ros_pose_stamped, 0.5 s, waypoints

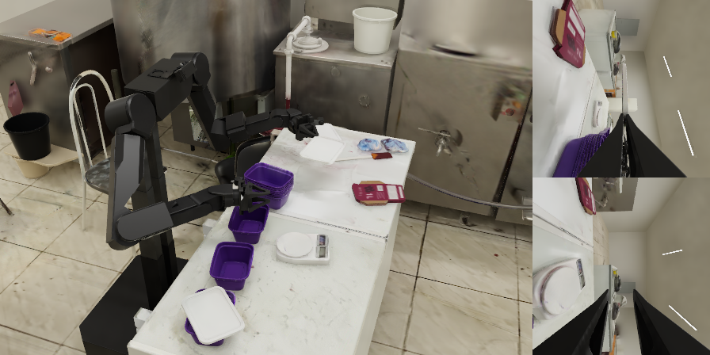R 428 -117 187, 91 41 -1, 2 -1 100, 33. L 466 329 184, 81 -59 -1, 2 1 100, 4. Camera 934 -1451 1240, -29 77 -56, 93 36 0
right_pose: {position: {x: 0.4280, y: -0.1171, z: 0.1874}, orientation: {x: 0.390, y: 0.595, z: 0.593, w: 0.378}}
right_gripper: {position: 0.0333}
left_pose: {position: {x: 0.4658, y: 0.3287, z: 0.1837}, orientation: {x: 0.630, y: 0.327, z: 0.311, w: 0.632}}
left_gripper: {position: 0.0038}

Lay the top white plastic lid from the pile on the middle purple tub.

right_pose: {position: {x: 0.4627, y: -0.0492, z: 0.2020}, orientation: {x: 0.380, y: 0.596, z: 0.597, w: 0.379}}
right_gripper: {position: 0.0391}
left_pose: {position: {x: 0.5079, y: 0.2268, z: 0.1982}, orientation: {x: 0.656, y: 0.267, z: 0.274, w: 0.651}}
left_gripper: {position: 0.0000}
